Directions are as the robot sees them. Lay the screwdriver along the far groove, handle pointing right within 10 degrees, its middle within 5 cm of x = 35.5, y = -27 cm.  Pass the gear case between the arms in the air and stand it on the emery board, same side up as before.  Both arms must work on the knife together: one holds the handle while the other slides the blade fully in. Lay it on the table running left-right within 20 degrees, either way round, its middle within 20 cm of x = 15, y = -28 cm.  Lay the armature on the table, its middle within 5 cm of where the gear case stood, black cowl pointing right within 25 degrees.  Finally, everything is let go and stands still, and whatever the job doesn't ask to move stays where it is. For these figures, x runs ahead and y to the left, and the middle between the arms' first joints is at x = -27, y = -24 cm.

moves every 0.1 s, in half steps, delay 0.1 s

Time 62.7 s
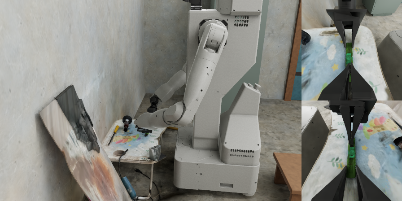C520 R493733741484562423402500520024e585637812 L490730726520557579597500475003e540652605

R502508504 L485508496
R502510504 L486506498
R502510504 L486506501
R502508504 L486504501
R502510504 L487504497
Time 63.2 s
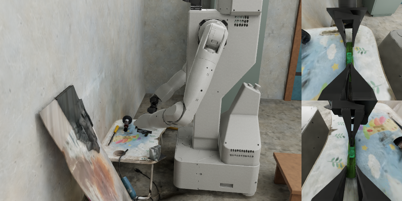C520 R493733741484562423402500520024e585637812 L490732726521556580597500475003e540652606

R502510504 L488504495
R502508504 L487504494
R502508504 L487504494
R502510504 L487504494
R502510504 L488504495
R502508504 L488502495
R502510504 L488502495
R502510504 L490504497
R502508504 L493504496
R502508504 L493502496
R502510504 L493504496
R502510504 L493502496
R502510504 L493502496
R502508504 L493504496
R502508504 L493502496
R502510504 L494504495
R502510504 L493504496
R502508504 L494502498
R502508504 L497504503
R502510504 L501504508
R502510504 L502504520
R503508503 L508504528
R502508504 L512502536
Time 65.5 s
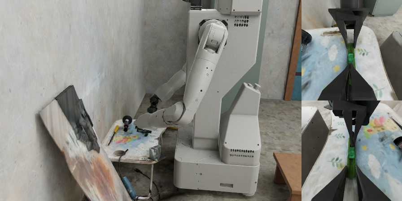C520 R493733741484562423402500520024e585637812 L489732728519556580597501477003e540652608

R502510504 L515504538
R502508504 L517504535
R502508504 L518502523
R502510504 L518500515
R502510504 L518500515
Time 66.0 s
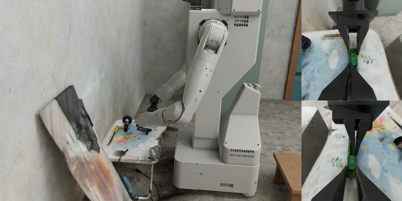C520 R493734741484562423402500520024e585637812 L489732734517557580598501479003e539653613

R502508504 L519500518
R502508504 L519500521
R502510504 L521500522
R503510503 L520500517
R502508504 L518500510
